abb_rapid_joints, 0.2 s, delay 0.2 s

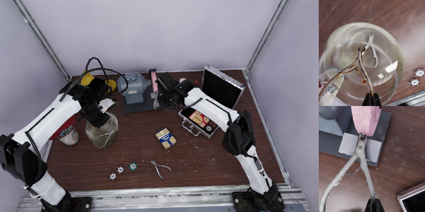R joints 43 135 129 -57 9 17, 434 -35 133, 44 19 -88, 40 -92 0, 6. L joints -27 101 95 -81 -5 11, 302 259 177, 9 4 -100, -62 -78 -9, 5. Camera -90 -2 882, 56 0 -83, -3 -100 -2
T_ROB_R: MoveAbsJ [42.6,134.7,129.1,-56.7,9.1,17.1], vmax, fine, tool0;
T_ROB_R: g_MoveTo 6.1;
T_ROB_L: MoveAbsJ [-27.1,100.7,95.1,-80.8,-4.6,11.4], vmax, fine, tool0;
T_ROB_L: g_MoveTo 5.5;

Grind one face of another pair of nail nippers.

T_ROB_R: MoveAbsJ [42.5,133.7,128.4,-55.7,9.2,17.4], vmax, fine, tool0;
T_ROB_R: g_MoveTo 0.0;
T_ROB_L: MoveAbsJ [-28.2,100.9,95.6,-82.8,-6.7,9.8], vmax, fine, tool0;
T_ROB_L: g_MoveTo 0.0;
